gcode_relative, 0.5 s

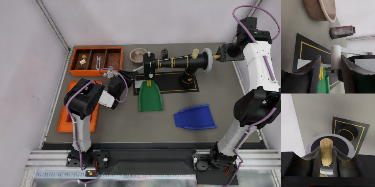R 460 -341 231, 46 -11 -88, -89 -6 -46, 20. L 469 88 72, 92 -34 -17, 5 -35 94, 38. Camera -100 10 858, 49 4 -87, 2 -100 -4

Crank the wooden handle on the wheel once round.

T1 G91 G1 X-19.1 Y-0.3 Z-79.0 A0.3 B4.1 C0.0 S7.1
T2 G91 G1 X-0.1 Y0.4 Z0.2 A-0.1 B0.0 C-0.2 S37.9
